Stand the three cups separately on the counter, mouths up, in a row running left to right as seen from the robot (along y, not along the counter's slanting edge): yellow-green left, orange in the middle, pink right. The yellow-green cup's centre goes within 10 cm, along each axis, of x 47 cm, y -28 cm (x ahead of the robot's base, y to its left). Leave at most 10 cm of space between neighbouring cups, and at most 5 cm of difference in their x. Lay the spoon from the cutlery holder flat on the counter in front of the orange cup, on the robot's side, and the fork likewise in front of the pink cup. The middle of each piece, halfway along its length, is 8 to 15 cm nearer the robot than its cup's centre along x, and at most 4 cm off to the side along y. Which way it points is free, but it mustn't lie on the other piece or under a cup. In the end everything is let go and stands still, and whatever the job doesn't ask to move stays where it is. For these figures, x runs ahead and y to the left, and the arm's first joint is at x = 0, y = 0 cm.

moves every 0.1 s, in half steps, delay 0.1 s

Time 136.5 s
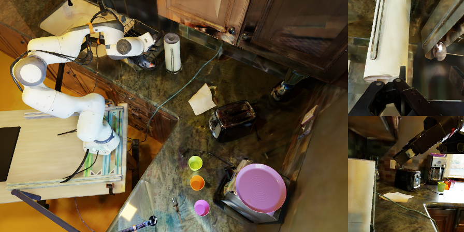C562 R467752494529567568407502538064e349687393

R446502532507490506500e478516494
R456502524503490503500e483512494
R466504518503492503500e486510497
R471504514501492502500
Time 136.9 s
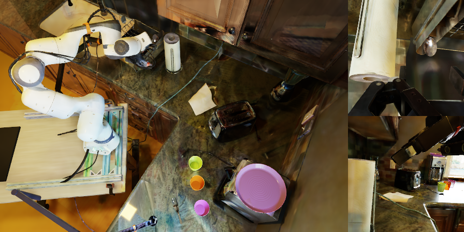C562 R463752497527565571407499537064e347688392

R472504511501492502500
R474504510501492502500
R474504510501492502500
R478504509
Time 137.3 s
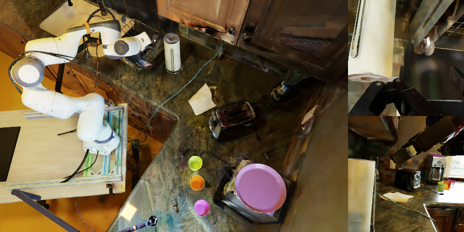C562 R462752498526564572407498535064e347689392

R484502504
R492502501
hold
hold
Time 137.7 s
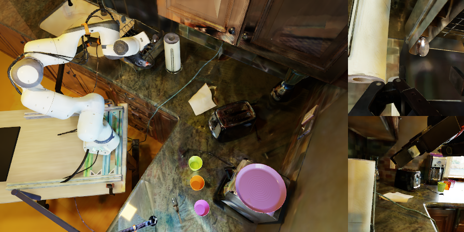C562 R459752499524564573406498533064e346690392

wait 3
R501500502498500501500e506496498
R502500499495502504500e516486492
R502502499491504506500e531470481
R502504499488506509500e553454471
R506504504485508512500e579436460
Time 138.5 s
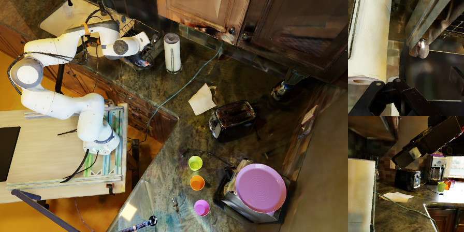C562 R459753498524566571406498534064e347689391

R511504513485508512500e605422457
R518508523485508512500e630416460
R523514536487506510500e648416468
R524520551488506509500e662424480
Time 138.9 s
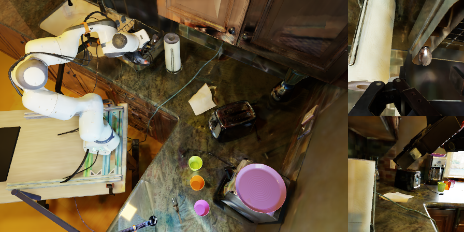C562 R460754497525573564407499537064e355682386

R525526563492504507500e669434494
R521530576496502506500e668448507
R516532584498498505500e662462518
R510534586501498504500e648474528
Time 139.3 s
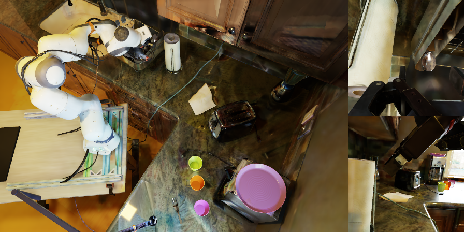C562 R462757502525577558407501538064e373673383

R505530584503496503500e628484531
R501526575505498502500e605492532
R502516559505498502500e579498525
R504506543507500502500e552500518
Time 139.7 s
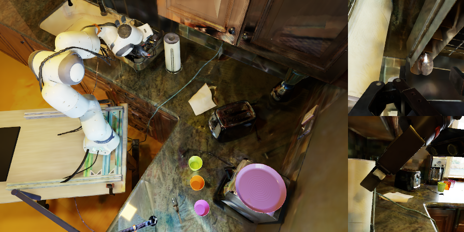C562 R462763511523578558407501536064e389671386

R505496530
R507492523
R505488519
R505488517
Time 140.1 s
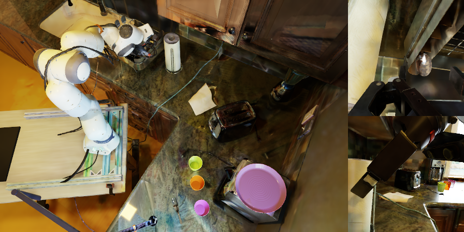C562 R462764513522578559406500535064e393670387

R504492516
R504498509
R502500506
hold
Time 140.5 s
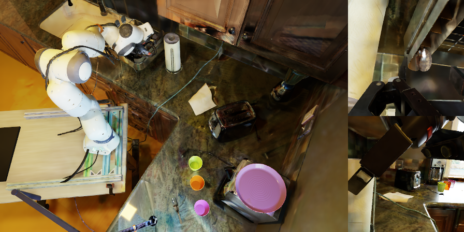C562 R462763515523576560407500536064e394671388

hold
hold
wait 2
R503512525
R508522553
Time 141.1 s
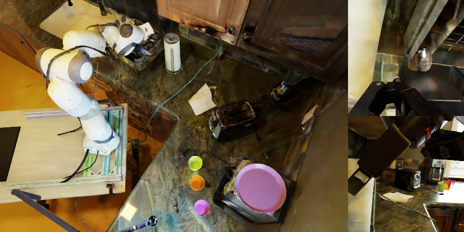C562 R462763516523576560407500536064e396671388

R510526558
R516532563
R517524549
R517524555
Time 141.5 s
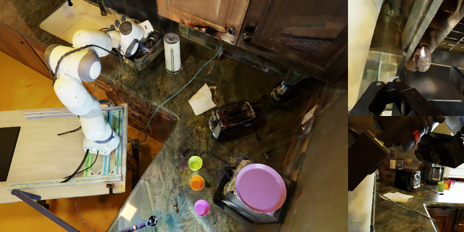C562 R463766523524577560407502535064e403672392

R517526560
R517528564
R517542564
R518550562
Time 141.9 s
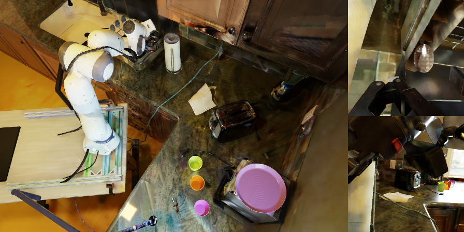C562 R465770530524576560407501536064e414675396

R519554559
R523554558
R519542548
R518530540
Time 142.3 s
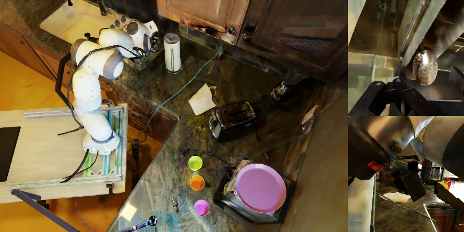C562 R466778537523577560407500536064e422679404

R514512529
R512500519
R511492511
R509490505
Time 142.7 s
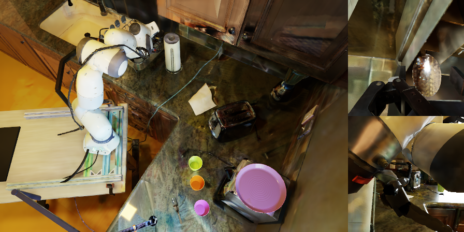C562 R467782540522577560406499535064e425683408

R508490503499502498460
R508492503499502498460
R505494502499502498460
R504498500500500500460
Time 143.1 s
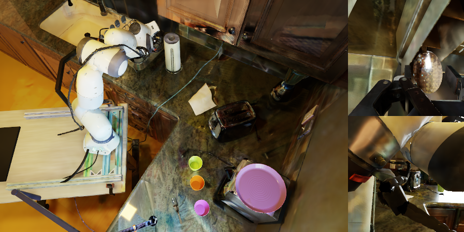C562 R468781541523576560407500536047e425683408

R502500499498500501460
R501500497498500501462
R501478497498500501462
R501456497498500501462
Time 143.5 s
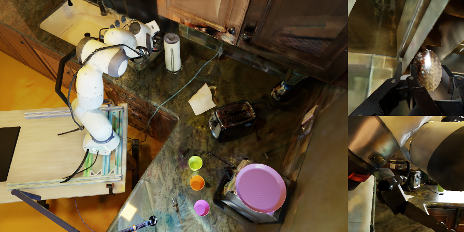C562 R468781542523576560407500536038e424683408

R503434497
R502420495
R500416489
R497416486
